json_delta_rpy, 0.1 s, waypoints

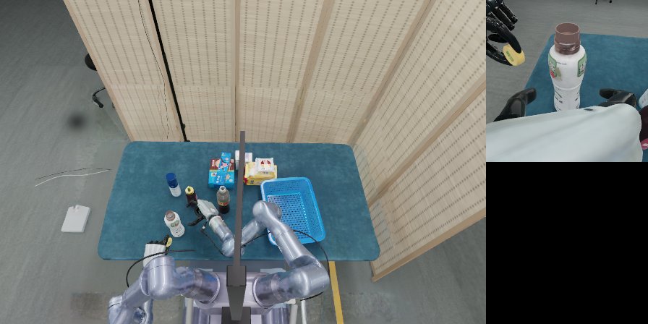R 319 229 167, -17 85 -50, 98 20 1, 81, tips 7 79 134, 0 147 143, -14 79 95, -27 82 77, -43 80 68. L 201 309 149, 74 -38 -56, 56 -12 82, 38, tips 5 91 121, 24 123 142, 25 77 89, 38 77 75, 54 78 64. Camera -169 -5 1326, 57 0 -82, 3 -100 2

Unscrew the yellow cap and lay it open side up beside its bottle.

{"right": {"position": {"x": -1.3, "y": -0.3, "z": 0.7}, "rotation": {"roll": 0.0, "pitch": 0.6, "yaw": 0.5}, "grip": 0.82, "thumb": {"thumb_x": 0.0, "thumb_y": 0.1, "thumb_z": -0.1}, "index": {"index_x": 0.0, "index_y": -0.1, "index_z": 0.0}}, "left": {"position": {"x": -9.3, "y": -14.7, "z": -22.2}, "rotation": {"roll": 14.1, "pitch": -0.9, "yaw": -0.1}, "grip": 0.00, "thumb": {"thumb_x": 0.2, "thumb_y": -0.6, "thumb_z": 0.9}, "index": {"index_x": 0.0, "index_y": 0.2, "index_z": 0.0}, "middle": {"middle_x": 0.0, "middle_y": 0.0, "middle_z": -0.1}}}
